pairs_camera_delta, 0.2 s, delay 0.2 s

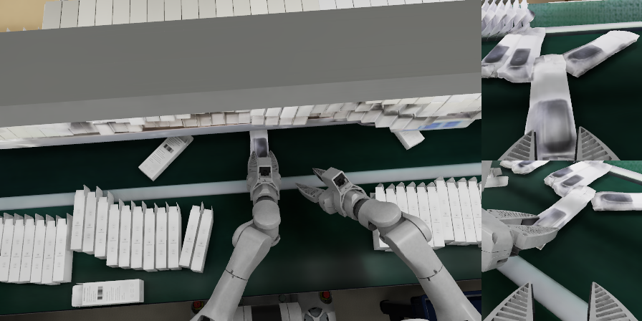R 202 57 1285, -43 -26 86, 77 -60 20, 60. L 69 -16 1381, 0 -56 83, 100 -2 -2, 44. Camera 1313, -2 -35 -94

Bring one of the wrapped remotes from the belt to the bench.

R: position x=+0 y=+0 z=+0 rotation rx=+0.0 ry=+0.0 rz=+0.0 grip=+1 | L: position x=+3 y=+7 z=+6 rotation rx=+0.1 ry=-0.3 rz=+0.0 grip=-4
